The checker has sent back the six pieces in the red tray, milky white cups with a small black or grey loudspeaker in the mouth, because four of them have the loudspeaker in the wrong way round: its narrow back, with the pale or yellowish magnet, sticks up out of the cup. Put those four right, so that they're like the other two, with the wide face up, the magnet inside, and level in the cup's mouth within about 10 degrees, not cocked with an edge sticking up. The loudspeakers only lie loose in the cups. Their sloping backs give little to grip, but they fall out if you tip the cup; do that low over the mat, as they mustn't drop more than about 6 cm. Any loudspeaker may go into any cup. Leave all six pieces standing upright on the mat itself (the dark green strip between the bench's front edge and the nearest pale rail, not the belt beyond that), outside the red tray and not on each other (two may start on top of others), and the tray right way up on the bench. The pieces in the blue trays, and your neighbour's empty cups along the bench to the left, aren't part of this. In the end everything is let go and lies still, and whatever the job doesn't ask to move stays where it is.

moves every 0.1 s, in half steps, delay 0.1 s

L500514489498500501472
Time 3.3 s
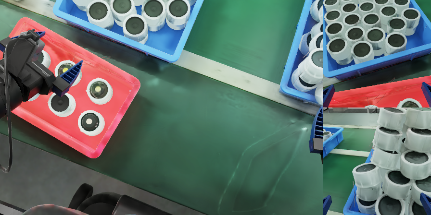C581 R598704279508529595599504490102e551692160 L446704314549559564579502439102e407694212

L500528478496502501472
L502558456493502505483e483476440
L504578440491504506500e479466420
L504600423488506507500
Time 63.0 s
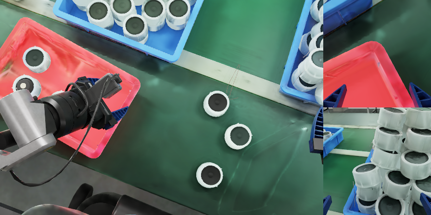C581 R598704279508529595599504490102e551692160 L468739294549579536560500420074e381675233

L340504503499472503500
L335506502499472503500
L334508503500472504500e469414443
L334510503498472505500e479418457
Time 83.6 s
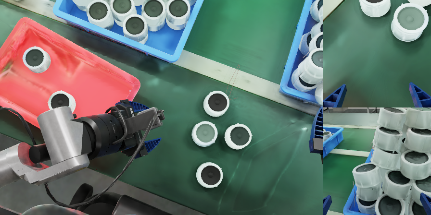C581 R598704279508529595599504490102e551692160 L491739276556580523537500407074e393686234

L341506522499466503500
L340506520499468503500
L338508520499468503500e444402423
L336508521500466504500e461406429
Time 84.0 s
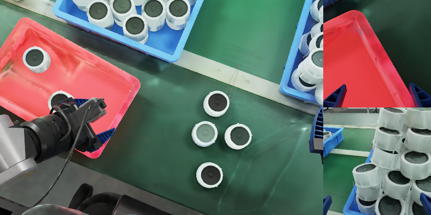C581 R598704279508529595599504490102e551692160 L461739281550579535557500418074e375667220

L346514519498468505500
L362518515497472503500
L403518510499480503500
L435514504500488504500
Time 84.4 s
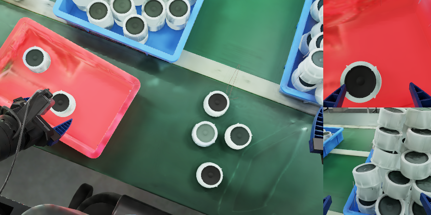C581 R598704279508529595599504490102e551692160 L434741285542580544573499431074e370652211

L470506501
L485504500
L494502500
L494502500
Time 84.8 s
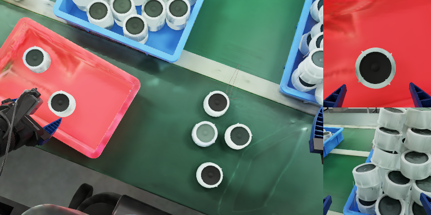C581 R598704279508529595599504490102e551692160 L429742286540580545575500434074e369650210

L496502501
hold
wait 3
L505510507
L510522515
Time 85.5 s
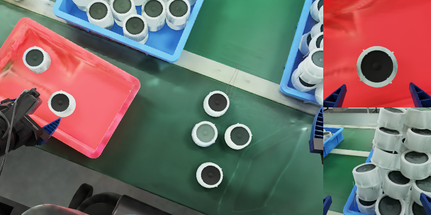C581 R598704279508529595599504490102e551692160 L428743286539580545575500434074e369651210

L521538522
L529548530
L528544528
L524538523
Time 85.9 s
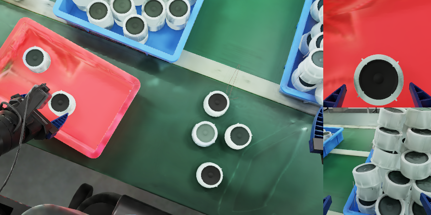C581 R598704279508529595599504490102e551692160 L432751291539580545575500434074e372659213

L516524513
L509512507
L505504502500500500472
L502502499500500500472
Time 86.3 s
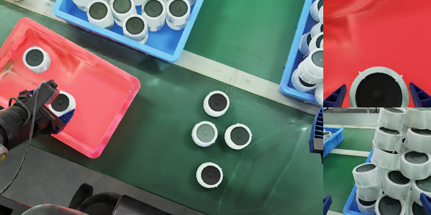C581 R598704279508529595599504490102e551692160 L434755293539580545575500434069e374665216

L502502499500500500483
L502500499500500500486
L502500499500500500486
L502500499499500498486
hold
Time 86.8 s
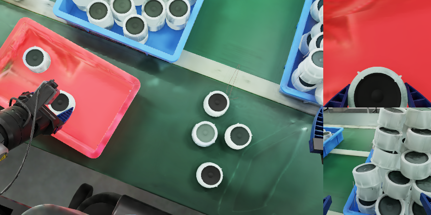C581 R598704279508529595599504490102e551692160 L434755294539580545575500434062e374665216

L499502498
L500490500
L500478500
L500452500
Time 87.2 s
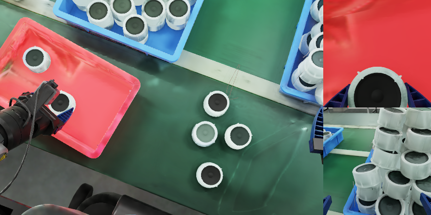C581 R598704279508529595599504490102e551692160 L434754293539580545575500434062e374664216

L500436500
L500428500
L500428500
L500444500
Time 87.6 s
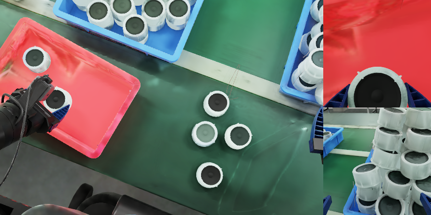C581 R598704279508529595599504490102e551692160 L434742293539580545576500434062e371658215

L500462500e494482491
L499482498e499496492
L502492499
hold
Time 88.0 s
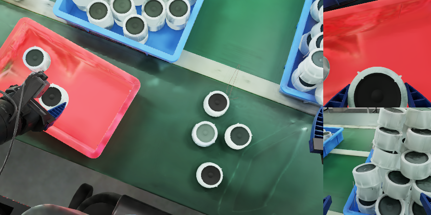C581 R598704279508529595599504490102e551692160 L434735293539580545575500434062e370654214

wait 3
L519498503500504500490
L536500510
L576498519502510499490
L608498524502516499490
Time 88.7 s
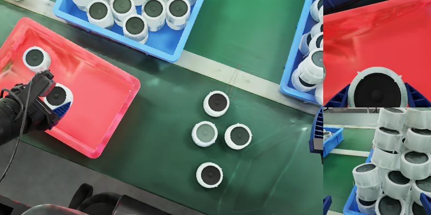C581 R598704279508529595599504490102e551692160 L439736294539581544574500433062e371658218

L635494531501520497490
L642494534501520497490
L643494536503520497490e581588593
L645494536501520497490e596580591
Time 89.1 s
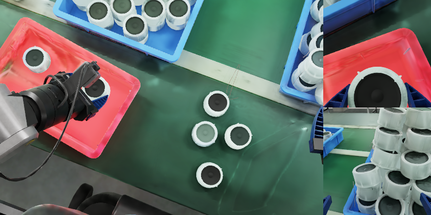C581 R598704279508529595599504490102e551692160 L464736300545581538565500424062e381674233

L644494534501520497490
L642494534502520499490
L619498529502516499490
L600498525502514499490
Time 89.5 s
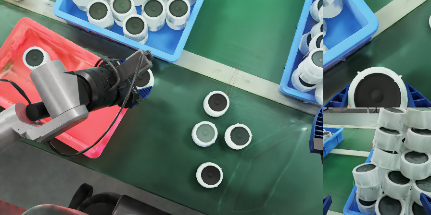C581 R598704279508529595599504490102e551692160 L491735306550580532554499416062e400686250

L560516515501508502490
L535528508
L512550504
L505560502
